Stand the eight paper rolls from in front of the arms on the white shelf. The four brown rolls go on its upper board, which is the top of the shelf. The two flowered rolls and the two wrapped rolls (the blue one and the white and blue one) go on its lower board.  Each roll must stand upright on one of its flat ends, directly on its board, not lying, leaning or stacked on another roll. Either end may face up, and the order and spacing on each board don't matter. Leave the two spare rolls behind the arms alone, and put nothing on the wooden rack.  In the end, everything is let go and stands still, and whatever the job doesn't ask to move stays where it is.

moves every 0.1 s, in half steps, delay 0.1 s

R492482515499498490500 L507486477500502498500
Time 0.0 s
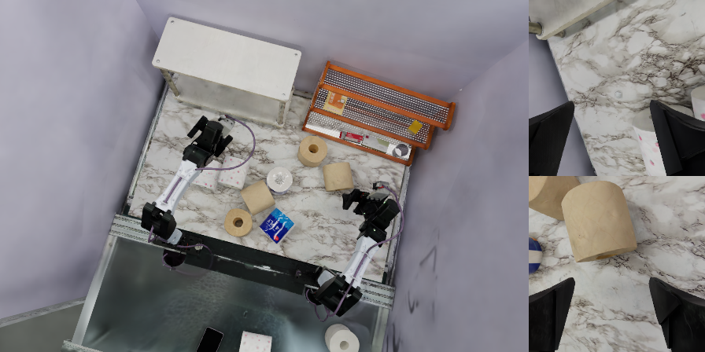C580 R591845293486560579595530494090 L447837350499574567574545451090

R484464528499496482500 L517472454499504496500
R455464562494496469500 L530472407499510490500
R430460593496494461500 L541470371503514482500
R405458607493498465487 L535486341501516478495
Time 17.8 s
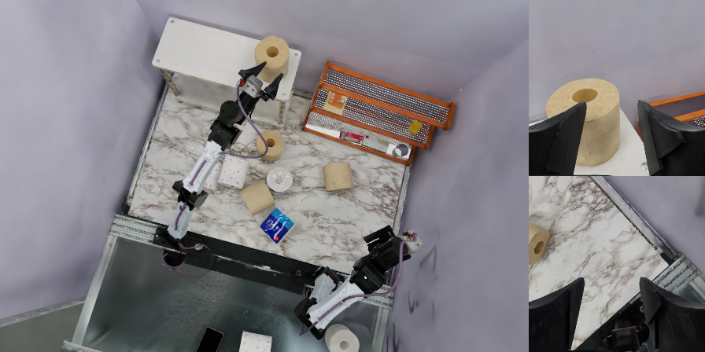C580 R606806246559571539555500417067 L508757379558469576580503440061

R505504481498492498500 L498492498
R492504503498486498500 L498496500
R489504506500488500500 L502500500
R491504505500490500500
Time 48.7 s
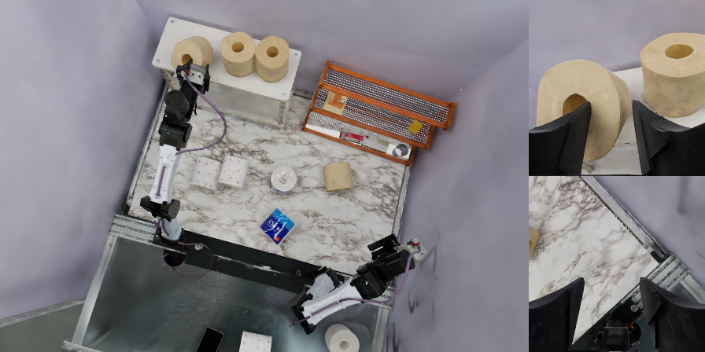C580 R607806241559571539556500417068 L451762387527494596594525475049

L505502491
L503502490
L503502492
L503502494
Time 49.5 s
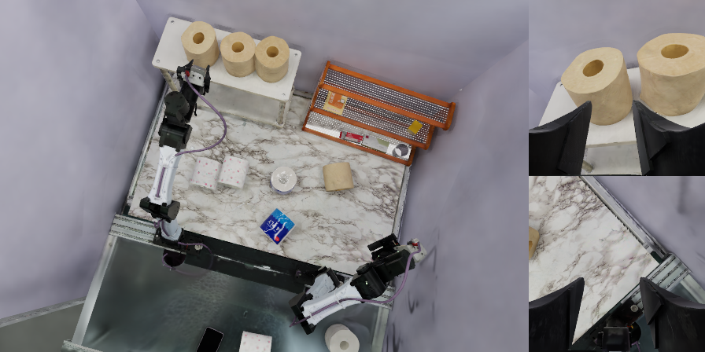C580 R607806241559571539556500417068 L452762386528494596593525474049

hold
hold
L507498523
L513496546
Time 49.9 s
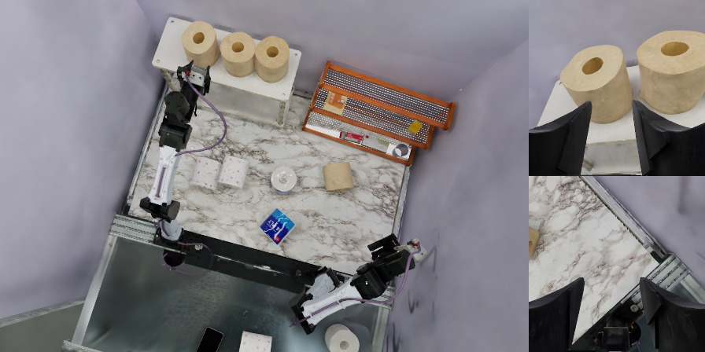C580 R607806241559571539556500417068 L452762386528495596593525474049

L514490555502500498500
L516506559502500498500
L515532553498498500506
L511530550504498499506
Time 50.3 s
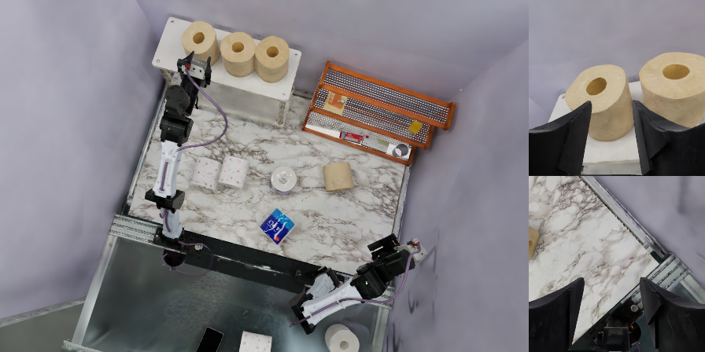C580 R607806241559571539556500417068 L454757391528490595594525475049

L509510538508498497508
L504492527515498494500
L503490523513498496500
L503498521509498495500
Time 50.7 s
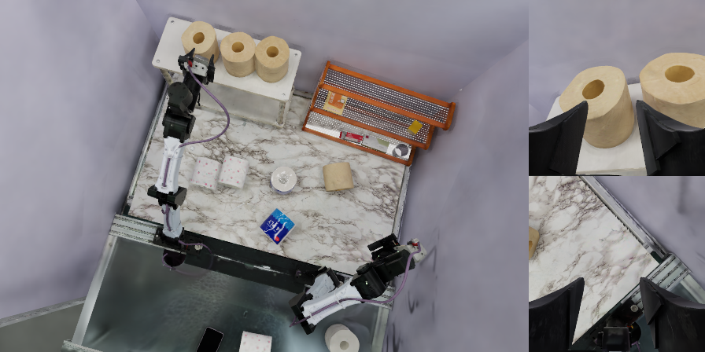C580 R607806241559571539556500417068 L455758394528488595594525475057

L502502516507498497500
L502504516
L502506516
L500504514
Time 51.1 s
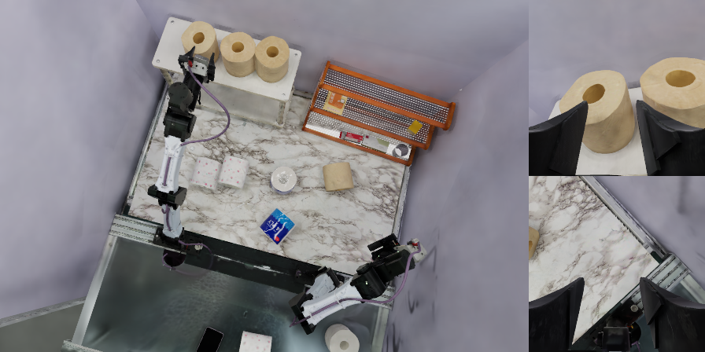C580 R607806241559571539556500417068 L455758395528486595594524476058

L500502512
L500506512
L500512512
L500516512
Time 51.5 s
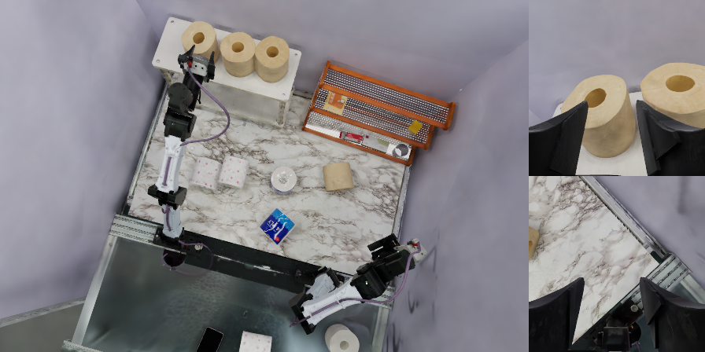C580 R607806241559571539556500417068 L455756395528483594594524476058

L501512506
hold
L498496498
L498496498
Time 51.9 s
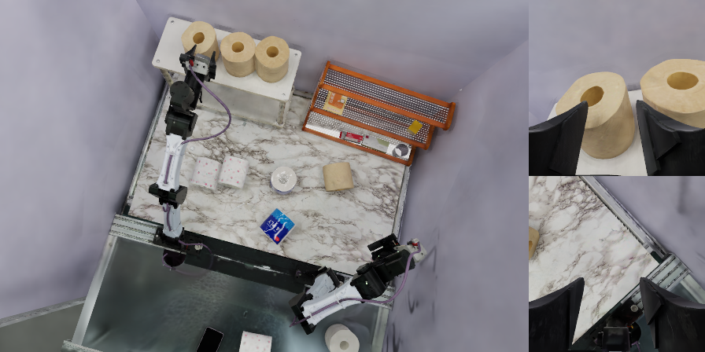C580 R607806241559571539556500417068 L455759396528484595594524476058

L498494498
L498496498
L499494496
L499496496
L498496498
L498496498
L499496496
L490496468495500495500
L481494437491498493500
L470528399476494482500
L461534365470490473500
L460574357458484470500
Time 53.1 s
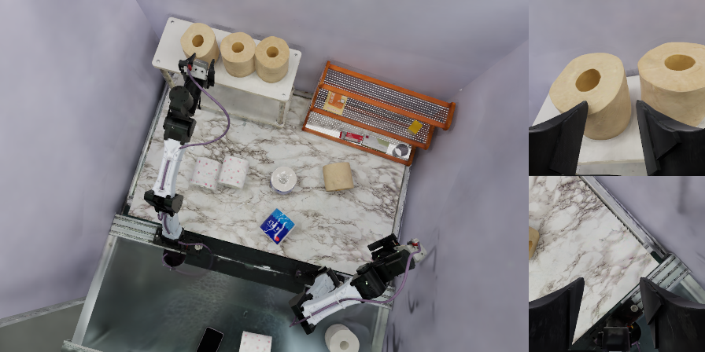C580 R607806241559571539556500417068 L453763389527492596595519475058

L463610369450482470500
L466642384445482478500
L468662390442482483500
L466664386441484491500
